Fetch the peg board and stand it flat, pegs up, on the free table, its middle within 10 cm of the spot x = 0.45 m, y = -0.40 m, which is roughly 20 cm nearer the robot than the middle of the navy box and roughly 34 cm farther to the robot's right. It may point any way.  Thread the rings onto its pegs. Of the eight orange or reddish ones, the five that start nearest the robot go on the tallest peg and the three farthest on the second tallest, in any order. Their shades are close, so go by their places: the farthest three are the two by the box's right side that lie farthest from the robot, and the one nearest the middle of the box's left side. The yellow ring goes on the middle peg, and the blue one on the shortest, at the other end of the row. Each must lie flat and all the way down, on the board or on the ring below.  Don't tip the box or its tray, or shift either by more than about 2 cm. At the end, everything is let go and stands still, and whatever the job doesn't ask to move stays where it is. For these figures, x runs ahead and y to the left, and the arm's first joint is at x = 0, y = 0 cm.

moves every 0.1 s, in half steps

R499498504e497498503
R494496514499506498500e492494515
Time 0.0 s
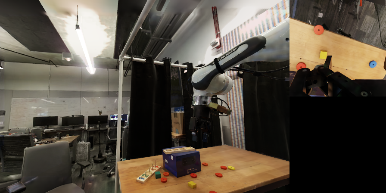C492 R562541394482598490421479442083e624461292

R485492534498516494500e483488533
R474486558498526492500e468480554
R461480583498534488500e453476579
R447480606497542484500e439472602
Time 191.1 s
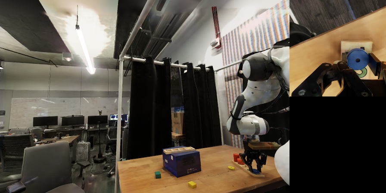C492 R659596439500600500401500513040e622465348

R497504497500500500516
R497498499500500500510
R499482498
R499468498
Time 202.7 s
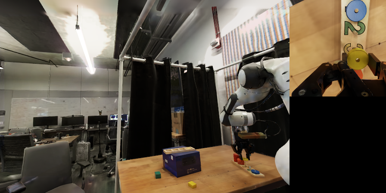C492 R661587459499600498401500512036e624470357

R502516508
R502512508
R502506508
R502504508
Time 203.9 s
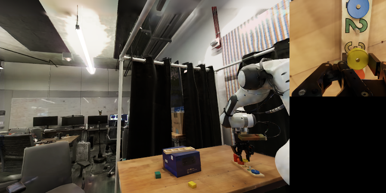C492 R661589460500600500401500512036e624471358

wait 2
R499496498
R499496498
R499500498
R499502498
R499506498
R499508498
R499510498
R500510500
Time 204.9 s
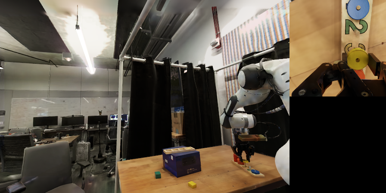C492 R661590459500600500401500512036e624471358

R501508502
R501506502
R501506502
R501504502
R501504502
R501504504
R501504504
R501504504
R501502504
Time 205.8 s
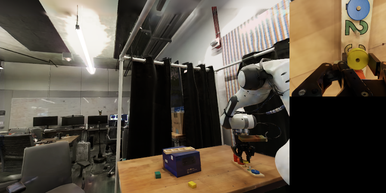C492 R661590459500600500401500512036e624471359

hold
hold
hold
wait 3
R500520500
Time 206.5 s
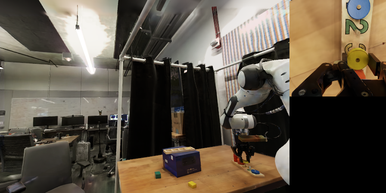C492 R661590460500600500401500512036e624472359

R500540500
R500544500
R499540498
R499526498
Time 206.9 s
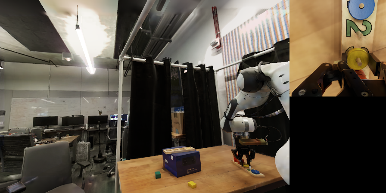C492 R661596460500600500401500512036e625473361

R499514498
R499504498500500500516
R499504498500500500516
R499498498500500500516
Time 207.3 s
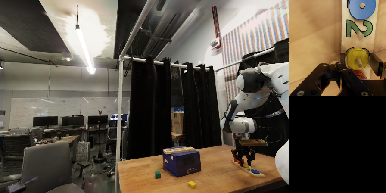C492 R661597460500600500401500512046e625474362

R499494498500500500510
R499460498
R499428496
R498388492
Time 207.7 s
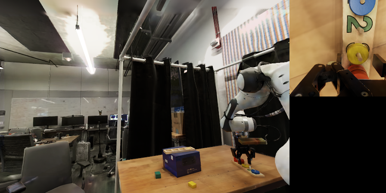C492 R662593461500600501401500512052e625473361

R495356485
R494338481
R494334479
R493382477
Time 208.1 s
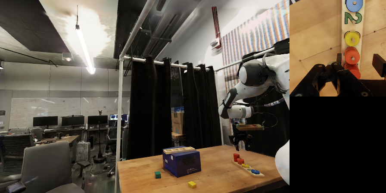C492 R662571462501600502401500512052e622468354

R494434479
R494478479
R494500481494500502500
R495504483
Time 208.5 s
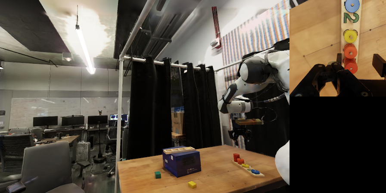C492 R662565461501600502401500512052e621467351

R495502483
R496500487
R497498490
R498498492
